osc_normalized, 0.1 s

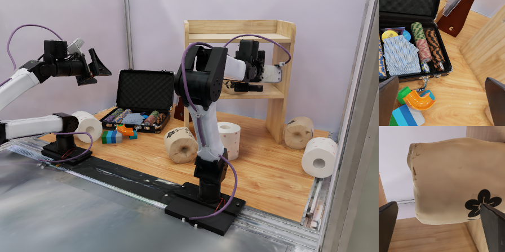R 403 -233 314, 96 22 -19, -17 -10 -98, 90. L 190 271 280, 99 -10 -14, -3 -89 46, 91. Camera -668 -616 553, 80 45 -38, 49 -87 0

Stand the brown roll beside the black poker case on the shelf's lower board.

[0.000, 0.002, 0.001, 0.000, 0.000, 0.000, -0.99, 0.000, 0.000, 0.000, 0.000, 0.000, 0.000, -1.00]
